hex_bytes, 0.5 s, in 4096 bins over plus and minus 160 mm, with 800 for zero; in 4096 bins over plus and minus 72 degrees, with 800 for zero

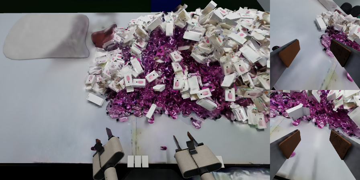R 231 650 48, -11 64 76, 97 -10 23, 66. L -164 647 53, -36 61 71, 67 -36 65, 70. Camera 773, -1 90 43, 100 1 0

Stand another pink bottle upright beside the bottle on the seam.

875AC49968F94886FE18D701A758CDA9E5C0542196
